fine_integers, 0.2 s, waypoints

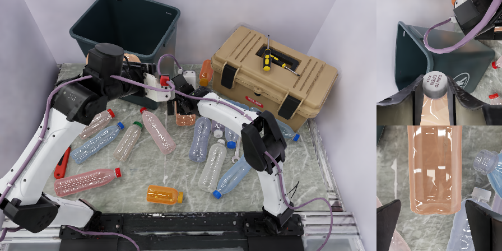R 421 -10 99, 65 3 -76, 6 -100 1, 87. L 329 104 407, 68 -58 -44, -58 -5 -81, 29. Camera -175 14 957, 52 -3 -85, -2 -100 3
42112,-1036,9919,-29325,-928,-10848,8738,32853,10370,40699,-14977,19938,-15113,2884

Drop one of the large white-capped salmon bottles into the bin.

42113,-1039,9919,-29315,-919,-10871,8836,35321,10515,45916,-13496,19323,-16793,0
